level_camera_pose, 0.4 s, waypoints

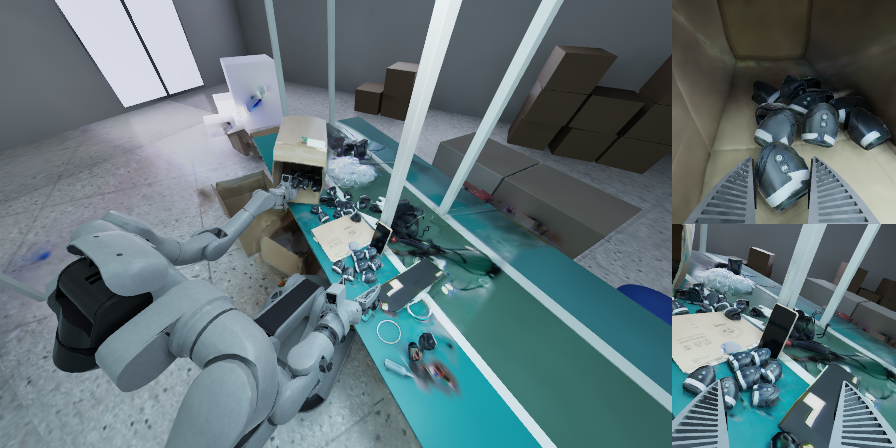R 89 685 361, 45 40 80, 89 -31 -35, 119. L -253 803 1031, 3 52 86, 98 14 -12, 59. Camera 871, 1 73 68, 100 -1 0
R522671340545540580589469465119 L437701508503552586598514488059

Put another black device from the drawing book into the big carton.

L436700514502550587598515489055
